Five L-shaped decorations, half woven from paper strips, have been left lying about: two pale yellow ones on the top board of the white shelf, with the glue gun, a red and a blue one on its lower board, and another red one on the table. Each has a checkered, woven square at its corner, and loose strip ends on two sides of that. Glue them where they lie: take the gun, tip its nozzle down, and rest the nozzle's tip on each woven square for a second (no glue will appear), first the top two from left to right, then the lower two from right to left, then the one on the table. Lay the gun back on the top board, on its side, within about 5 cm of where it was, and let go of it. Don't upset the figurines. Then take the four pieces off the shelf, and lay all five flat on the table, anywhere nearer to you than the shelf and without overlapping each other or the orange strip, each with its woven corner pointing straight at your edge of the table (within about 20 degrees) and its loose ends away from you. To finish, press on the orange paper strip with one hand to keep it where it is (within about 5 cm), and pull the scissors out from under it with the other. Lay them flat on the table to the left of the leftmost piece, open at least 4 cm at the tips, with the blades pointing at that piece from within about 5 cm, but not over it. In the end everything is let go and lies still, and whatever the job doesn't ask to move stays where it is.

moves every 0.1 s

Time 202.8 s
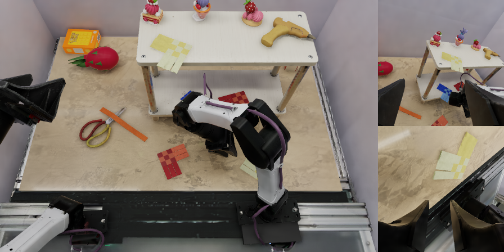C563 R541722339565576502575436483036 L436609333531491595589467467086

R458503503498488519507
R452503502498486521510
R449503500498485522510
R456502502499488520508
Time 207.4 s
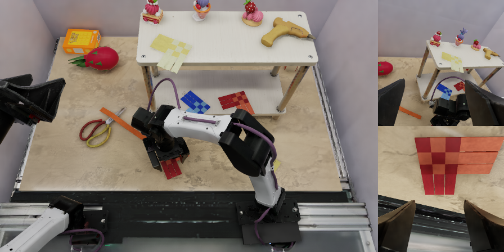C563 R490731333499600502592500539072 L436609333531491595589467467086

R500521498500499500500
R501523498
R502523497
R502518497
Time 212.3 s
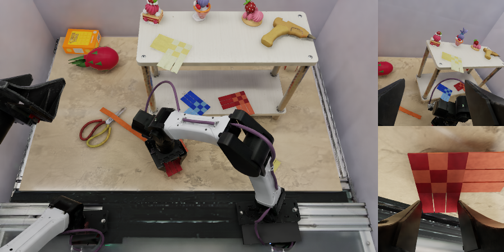C563 R491733333498600502587500549053 L436609333531491595589467467086

R524490505497473499490
R527489506497471500490
R528488505497470500490
R528487505497469501490
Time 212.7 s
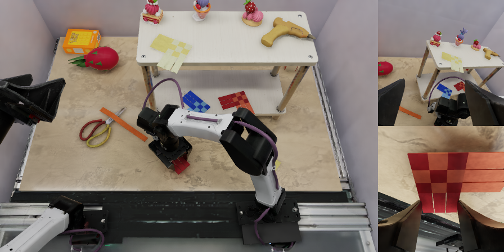C563 R497732335500600500572500569053 L436609333531491595589467467086

R526487505497469501490
R527490505497469501490
R527491505497469501490
R528493505497469501490
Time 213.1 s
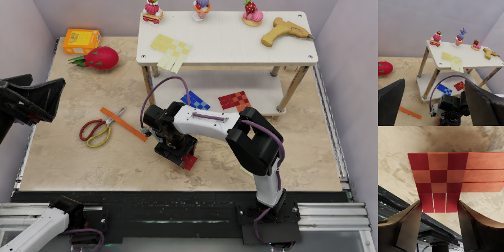C563 R503731337501600498551502586053 L436609333531491595589467467086

R528492506498469501490
R527493506498469502490
R527493506498469502490
R528493507498468502490
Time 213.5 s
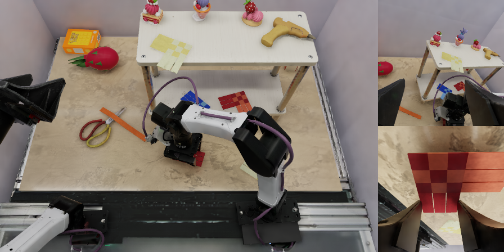C563 R510731339502600496526503597053 L436609333531491595589467467086

R528493509498468502490
R528494510499468502490
R529494511499468502490
R530495512500468502490
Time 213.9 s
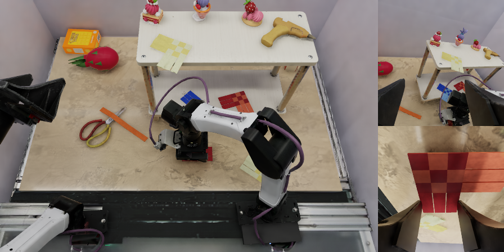C563 R518730342503600496499504600053 L436609333531491595589467467086

R530495514501468503490
R530496517502468503490
R529497519502468503490
R527499521503468504490
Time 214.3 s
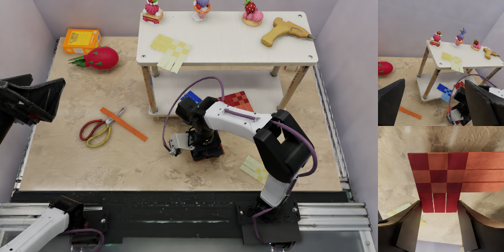C563 R527730346503600495473505596053 L436609333531491595589467467086

R527501522503467504490
R527504522503467504490
R525505522503468504490
R517504516503474504490
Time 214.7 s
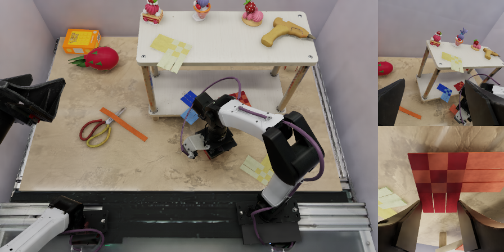C563 R535732351501600497449504586053 L436609333531491595589467467086

R513506513502477504490
R509508510502480504490
R509509509501483503490
R507507506501488503490
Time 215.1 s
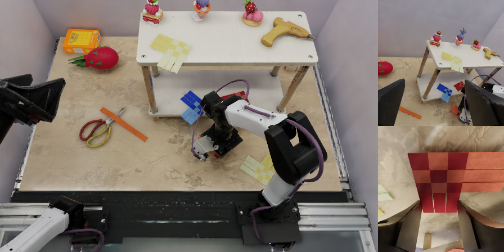C563 R539734354500600498435502576053 L436609333531491595589467467086

R503507504501491503490
R501508502500494503490
R502510500500495502490
R502511499499496502490
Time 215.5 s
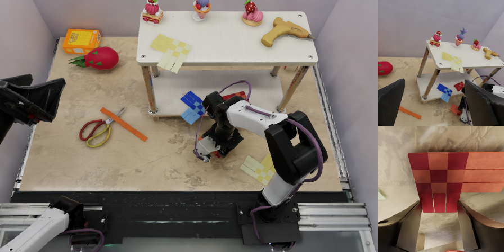C563 R539735356499600500431500572053 L436609333531491595589467467086

R503511498499497502490
R503512498
R503513497
R502511497
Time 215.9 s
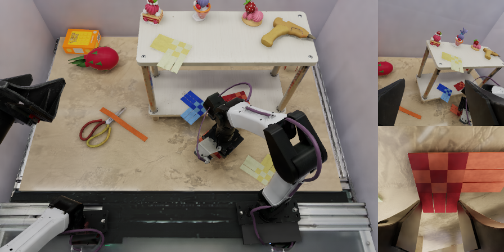C563 R539737356499600500430499571053 L436609333531491595589467467086

R502509496
R502506497
R502506496
R502506495
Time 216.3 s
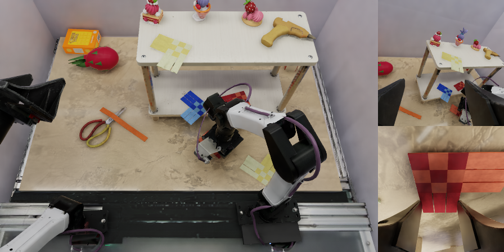C563 R539738357498600501429498571053 L436609333531491595589467467086

R502506495497500501490
R502505495497500501490
R501503497
R500502498
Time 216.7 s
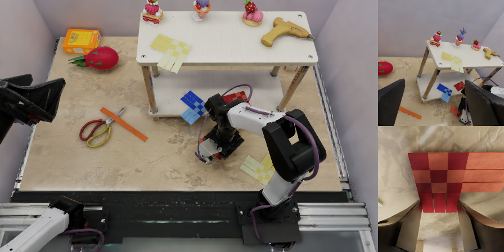C563 R540739356498600499430500571053 L436609333531491595589467467086

hold
hold
hold
hold
R500500500500500500509
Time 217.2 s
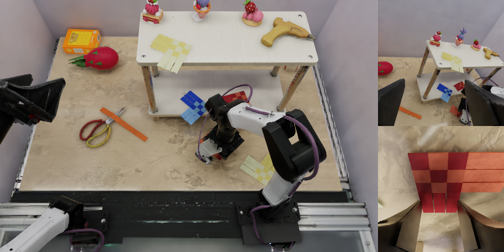C563 R540739355497600498429500571053 L436609333531491595589467467086

hold
R500499500500500500514
R500500500500500500512
R500497500500500500516
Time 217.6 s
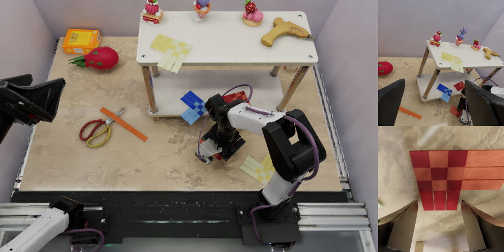C563 R540739355497600498429500571065 L436609333531491595589467467086

R500494500500500500507
R500484500500500500505
R500474500
R500464501501503501500
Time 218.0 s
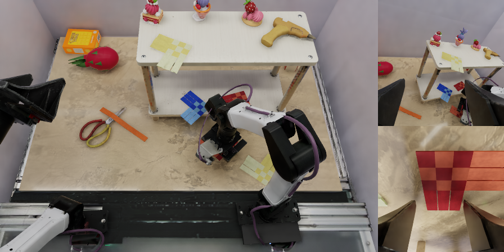C563 R540738354499600496429502571070 L436609333531491595589467467086

R499456504503506504500
R500459504505512507500
R503466501505518509500
R504474499504523511500
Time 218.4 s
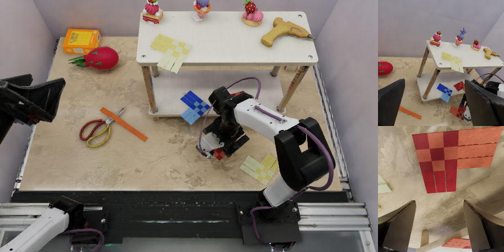C563 R541729356493600500436495577070 L436609333531491595589467467086

R503478499504526512500
R503480499504527513500
R503483498505528514500
R502484498505528514500
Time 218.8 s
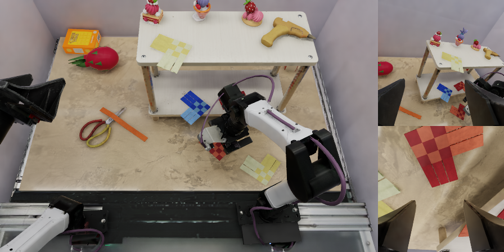C563 R543725355484598506457488589070 L436609333531491595589467467086

R501483501506528515500
R500482504506528516500
R500483506507529516500
R500484507506529516500
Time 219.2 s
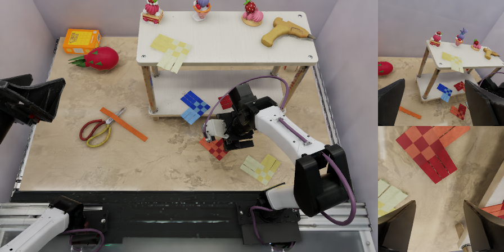C563 R545721355475596515482480596070 L436609333531491595589467467086

R499484508507528516500
R499484509507528517500
R500484510507528517500
R500484511507528517500
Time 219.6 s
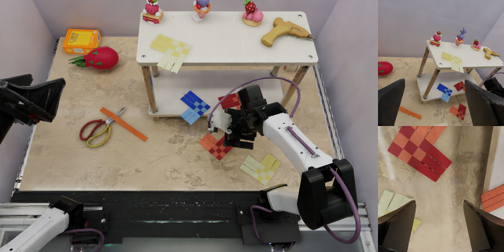C563 R547719356469592525510476597070 L436609333531491595589467467086

R500484513507528517500
R500485515507528517500
R501485516508528517500
R502485517508528517500
